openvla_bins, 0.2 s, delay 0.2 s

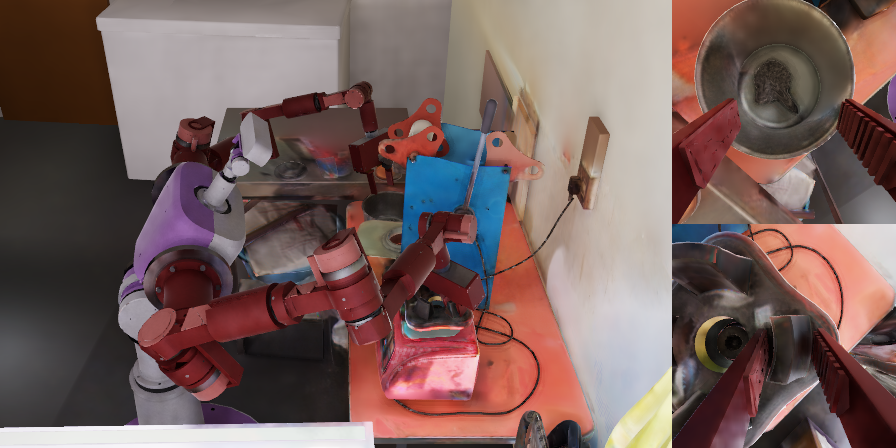R 265 182 1643, 31 61 73, 71 36 -60, 29. L 139 -117 2243, 20 91 37, -71 40 -58, 65. Base. Camera 1332, 0 -83 -56

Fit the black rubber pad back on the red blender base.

128 133 132 128 130 130 28 128 128 128 128 128 128 178 128 128 128
